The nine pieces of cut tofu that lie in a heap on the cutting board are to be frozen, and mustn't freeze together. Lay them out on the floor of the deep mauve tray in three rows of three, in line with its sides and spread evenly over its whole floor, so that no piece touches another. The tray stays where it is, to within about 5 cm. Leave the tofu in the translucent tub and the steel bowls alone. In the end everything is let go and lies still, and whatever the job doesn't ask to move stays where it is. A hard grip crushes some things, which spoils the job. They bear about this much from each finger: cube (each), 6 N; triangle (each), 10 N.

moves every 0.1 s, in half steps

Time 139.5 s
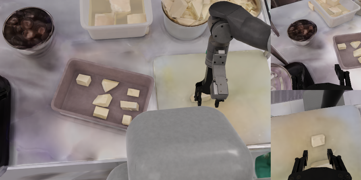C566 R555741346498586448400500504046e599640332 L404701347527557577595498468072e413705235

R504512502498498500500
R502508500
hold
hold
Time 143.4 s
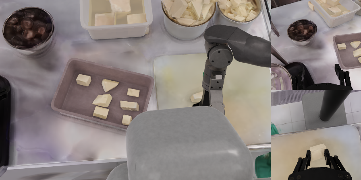C566 R551741329497586450400500506032e607638328 L404701347527557577595498468072e413705235

R496448500494532497500
R471436511494536497500
R444436517494536495500
R432460521496528496500
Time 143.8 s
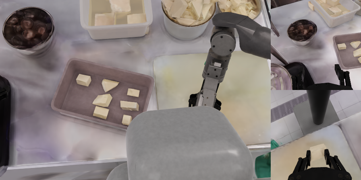C566 R543729330486584447405504532032e608633326 L404701347527557577595498468072e413705235

R430484521496522498500
R430494517496522498500
R455498510498514500500
R453500509496514500500
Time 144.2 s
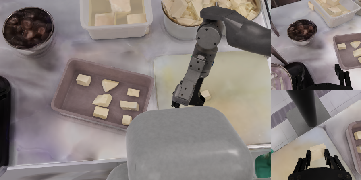C566 R531727333480582447411506544032e601633329 L404701347527557577595498468072e413705235

R436502514494520499500
R426500515496522500500
R453502509498514500500
R453500509498514500500
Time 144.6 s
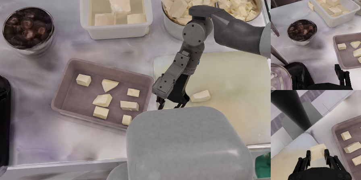C566 R519726335473581448417508556032e595635332 L404701347527557577595498468072e413705235

R436500514494522499500
R426500515494522501500
R453502511498514502500
R453502509498514500500
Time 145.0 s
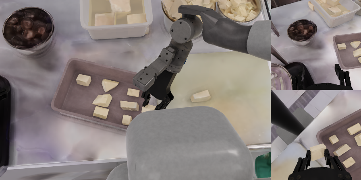C566 R508726338465579449426510566032e590637334 L404701347527557577595498468072e413705235

R436500514496522500500
R424500513494522501500
R451500509496514502500
R453502509498514502500
